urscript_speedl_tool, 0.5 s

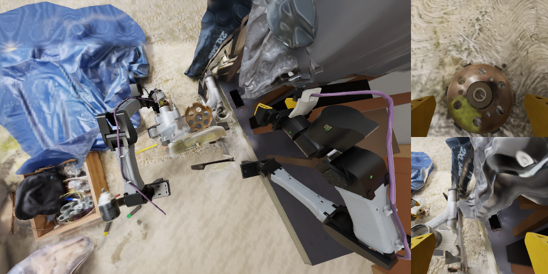R 261 347 148, -17 54 83, 98 -1 21, 93. L -230 810 332, 58 73 36, 52 1 -85, 92. Camera 855, 9 99 10, 100 -9 0

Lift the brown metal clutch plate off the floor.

speedl(in_tool([0.000, 0.000, 0.000, 0.00, 0.00, 0.00]), a=5) # right
rq_move(0) # right
speedl(in_tool([-0.006, 0.002, 0.015, 0.01, 0.01, -0.01]), a=5) # left
rq_move(1) # left
